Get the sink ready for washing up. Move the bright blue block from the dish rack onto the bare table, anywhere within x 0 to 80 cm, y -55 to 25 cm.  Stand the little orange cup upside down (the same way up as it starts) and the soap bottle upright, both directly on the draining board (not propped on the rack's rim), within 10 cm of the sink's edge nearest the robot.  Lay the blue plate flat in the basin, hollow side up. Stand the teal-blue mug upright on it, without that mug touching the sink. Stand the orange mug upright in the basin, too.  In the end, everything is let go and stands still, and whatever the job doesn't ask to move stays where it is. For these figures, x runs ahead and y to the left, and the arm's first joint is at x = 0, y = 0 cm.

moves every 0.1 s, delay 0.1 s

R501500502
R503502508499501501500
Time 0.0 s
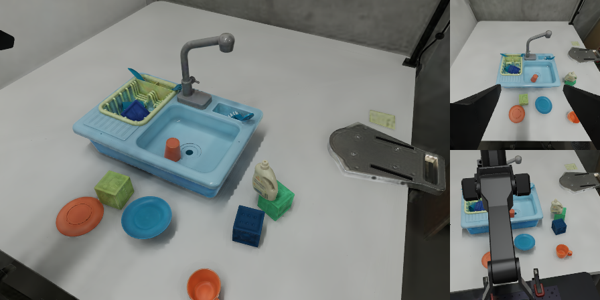C548 R435538327533563570590501456087

R508504515498502501500
R510507524498503502500
R513510531497504502500
R515513538497505502500
R516519543496505502500
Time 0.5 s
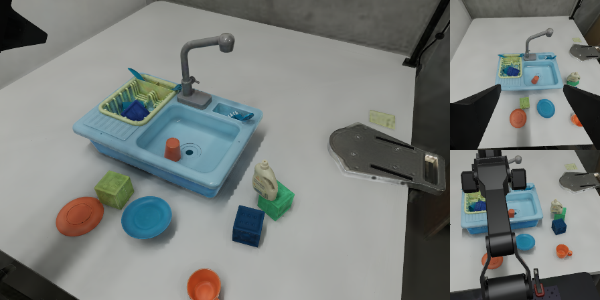C548 R440543340534567565588502452087

R516526547496505502500
R514532550496506502500
R514538551496507501500
R512544552496506501500
R509549550495506501500
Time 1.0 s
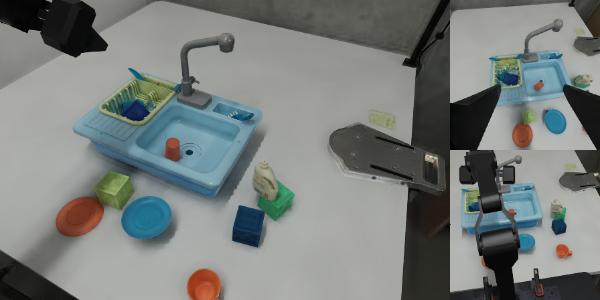C548 R446561365538573556583500444087

R507554547495506501500
R503556543496506500500
R502557537496506500500
R499555531497505499500
R499551525497505499500
